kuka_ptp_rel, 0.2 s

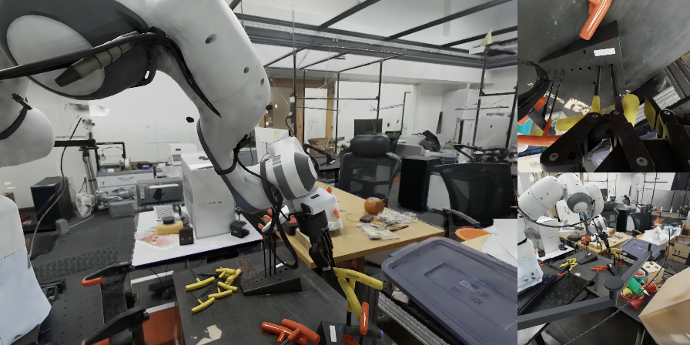R joints -62 55 49 -107 -90 136 99, 632 -212 201, 22 -29 -93, 85 52 3, 30. Camera 162 -579 570, 56 81 -20, 82 -57 -2

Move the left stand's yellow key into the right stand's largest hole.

PTP_REL {A1 -2.89, A2 -3.86, A3 3.20, A4 -3.41, A5 2.79, A6 -0.60, A7 -0.99}
